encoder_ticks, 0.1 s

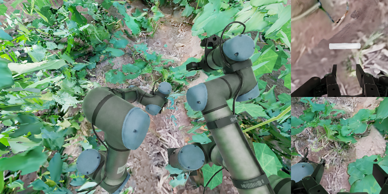R joints -71 -55 -112 -76 83 15, 378 -297 462, 47 2 -88, 2 -100 -1, 88. L joints -124 -114 -118 -37 91 255, 363 -150 29, 3 0 -100, 94 -34 3, 37. Camera -90 -13 1038, 48 -3 -87, -4 -100 1
1235,1427,776,1178,2990,2219,88,640,750,711,1624,3080,4952,37

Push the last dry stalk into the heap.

1235,1427,776,1178,2990,2219,88,649,736,702,1649,3066,4961,37
